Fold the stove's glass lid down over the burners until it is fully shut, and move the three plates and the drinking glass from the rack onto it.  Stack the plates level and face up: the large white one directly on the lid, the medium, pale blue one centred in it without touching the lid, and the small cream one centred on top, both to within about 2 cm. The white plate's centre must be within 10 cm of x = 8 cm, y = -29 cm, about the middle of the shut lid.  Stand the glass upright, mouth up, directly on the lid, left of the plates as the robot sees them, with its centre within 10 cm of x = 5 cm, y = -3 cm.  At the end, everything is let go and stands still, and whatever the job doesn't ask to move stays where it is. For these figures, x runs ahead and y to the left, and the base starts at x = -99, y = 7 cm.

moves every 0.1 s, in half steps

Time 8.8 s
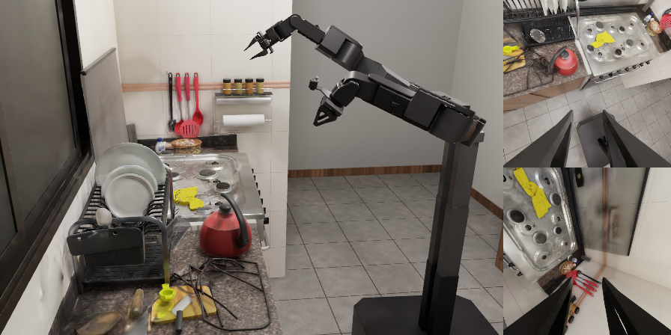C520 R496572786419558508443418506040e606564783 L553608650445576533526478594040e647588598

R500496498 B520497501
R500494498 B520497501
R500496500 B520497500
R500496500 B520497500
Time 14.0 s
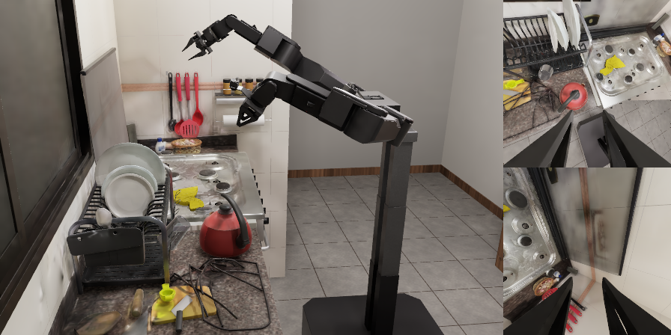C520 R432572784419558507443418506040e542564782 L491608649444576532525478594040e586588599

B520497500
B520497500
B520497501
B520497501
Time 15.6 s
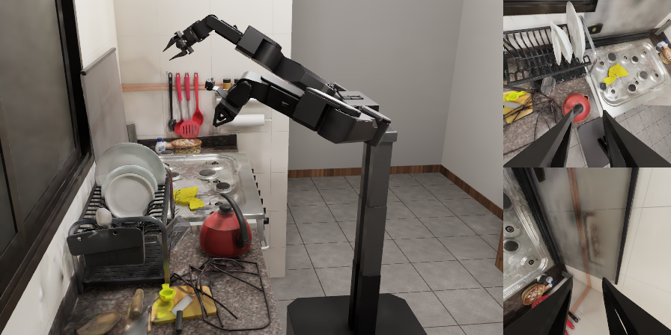C520 R413572783419558506443418505040e522564782 L472608648444576532524478595040e567588598

B521497501
B520497501
B520497500
B520497501
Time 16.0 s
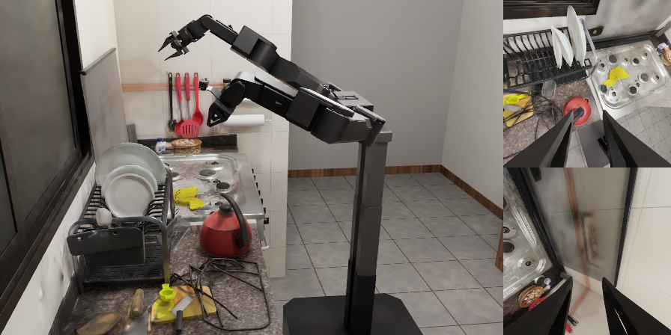C520 R408572783419558506443418505040e517564782 L467608648444576532524478595040e562588598

B520497501
B521497501
B521497501
B521497501
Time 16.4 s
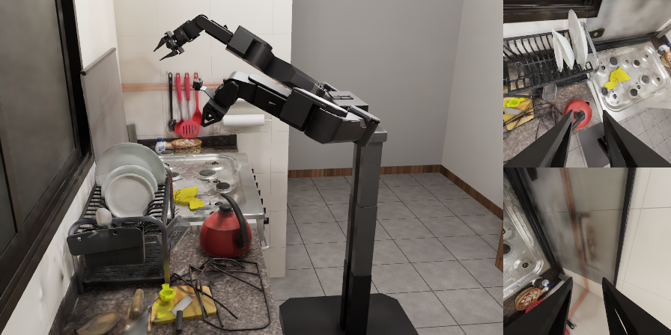C520 R403572783419558506443418505040e512564781 L463608648444576532524478595040e558588598

B521497501
B520497501
B520497501
B520497500
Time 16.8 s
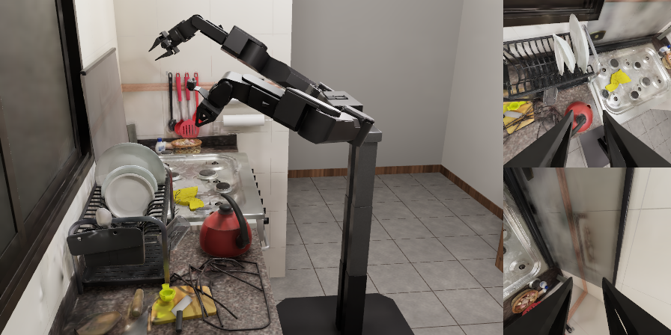C520 R398572782419558506443418505040e507564781 L458608648444576532524478595040e553588598

B520497500
B521497501
B521497501
B521497501
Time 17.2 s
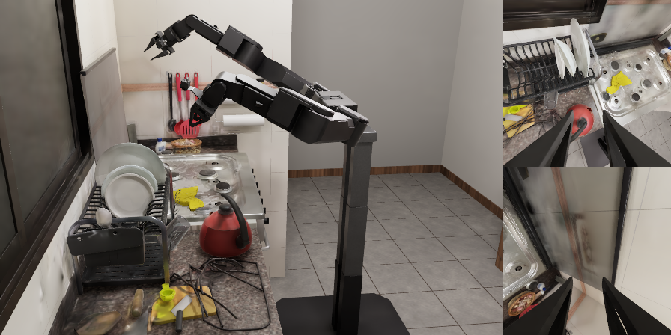C520 R393572782419558506443418505040e503564781 L453608648444576532524478595040e548588598

B521497501
B521496501
B520496501
B520497501
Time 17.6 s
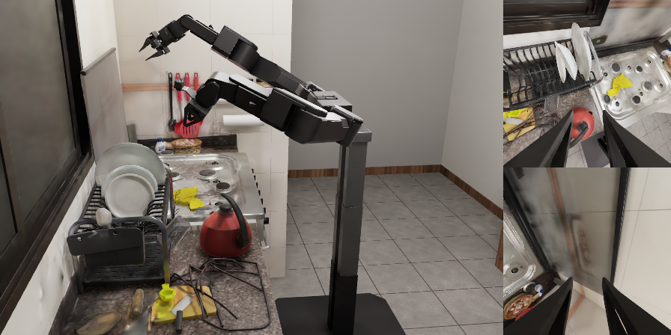C520 R388572782418558506443418505040e498564781 L448608648444576532524478595040e544588598

B520497501
B520497500
B521497500
B521497501
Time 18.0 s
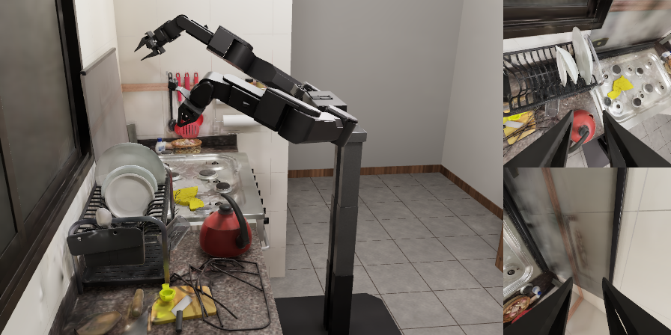C520 R383572782418558506443418505040e493564781 L444608648444576532524478595040e539588598

B521497501
B521497501
B515497501
B510498500
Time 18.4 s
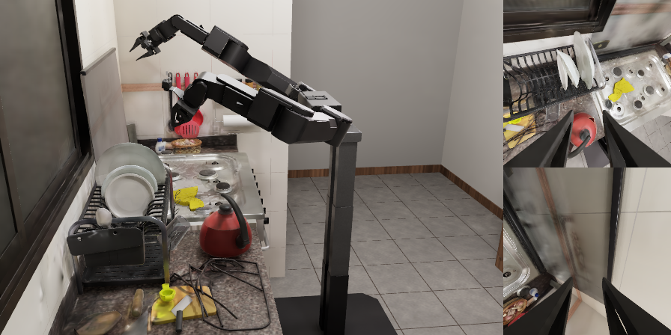C520 R379572782418558506443418505040e488564781 L439608647444576532523478595040e535588598

B506498500
hold
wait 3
B506499500
B510499500
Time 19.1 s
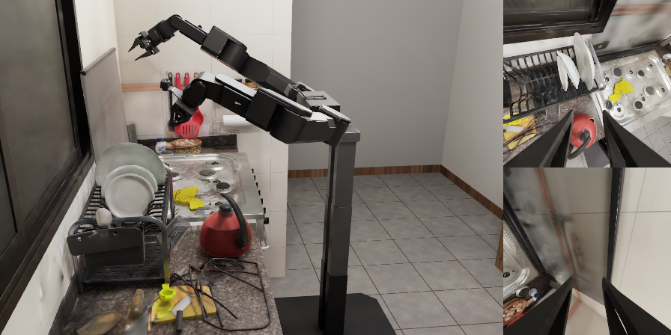C520 R378572782418558506443418505040e487564781 L438608647444576532523478595040e533588598

B515499500
B518499500
B515499500
B510499500
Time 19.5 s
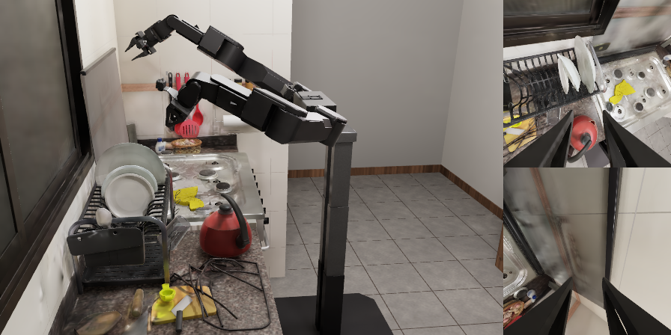C520 R374572781418558506443418505040e484564781 L434608647444576532523478595040e530588598

B506499500
hold
hold
hold
hold
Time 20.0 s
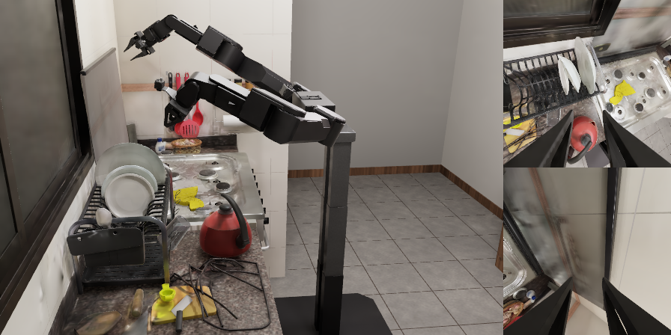C520 R373572781418558506443418505040e483564781 L434608647444576532523478595040e529588598

R491482485499496510524
R491488485499496510524
R497506488500498504514
R499518490
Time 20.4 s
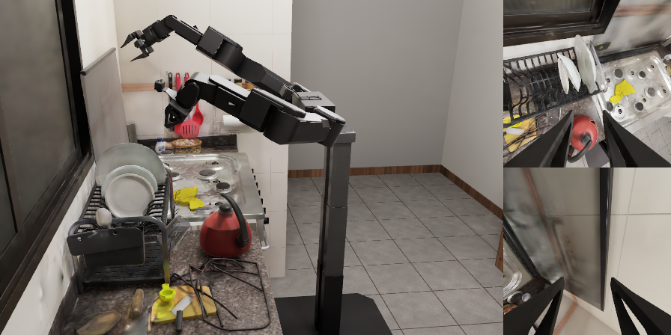C520 R372571781416554505446416505063e482565782 L434609647445577531523478595040e529588598

R492516477501496510500
R478514458500492524500
R471522441501488532500e454610650 L496502504
R468532435498478540500e451618640 L502510502
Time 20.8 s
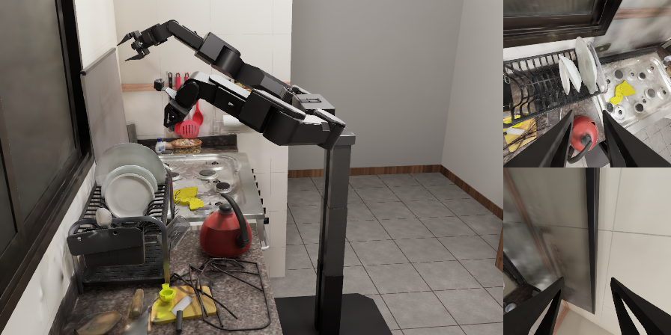C520 R367570774408540505460408502063e480573790 L434608647444577531523478595040e529589598

R467534441496480542500e459606597 L504502502
R488516455502486524500
R495504449502488518500
R488494459500490524500
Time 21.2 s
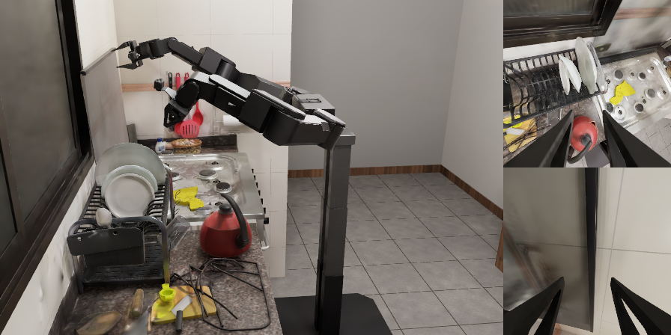C520 R363572766402521497479402501063e475586800 L433608647444577531523478595040e529589598

R486506458502490522500
R488528481501496508500
R489526487501496506500 L500504500
R492508483501494512500
